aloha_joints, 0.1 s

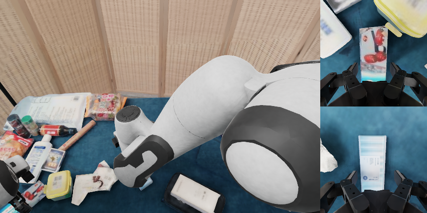R joints 34 23 11 -132 -11 153 -31, 366 120 31, 0 -3 -100, 63 -78 2, 77. L joints 36 5 11 -165 -3 170 42, 232 510 28, 0 1 -100, -61 -79 -1, 68. Camera -4 36 784, 68 1 -73, 3 -100 1
[0.632, 0.085, 0.190, -2.873, -0.049, 2.960, 0.738, 0.81, 0.590, 0.396, 0.186, -2.300, -0.187, 2.664, -0.533, 0.90]

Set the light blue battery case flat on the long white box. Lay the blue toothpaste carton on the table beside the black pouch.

[0.639, 0.097, 0.171, -2.862, -0.086, 2.956, 0.768, 0.68, 0.592, 0.423, 0.185, -2.296, -0.190, 2.705, -0.527, 0.89]
